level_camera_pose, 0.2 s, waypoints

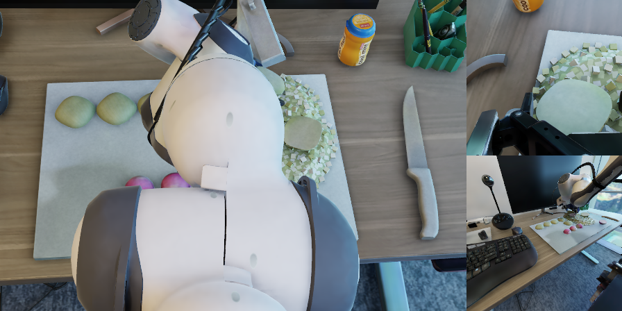R 119 809 672, 61 74 29, 30 13 -95, 89. Camera 861, 5 84 54, 100 -6 0
R530702418561574529530513405089

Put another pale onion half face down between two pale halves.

R529701419560574530530513406089
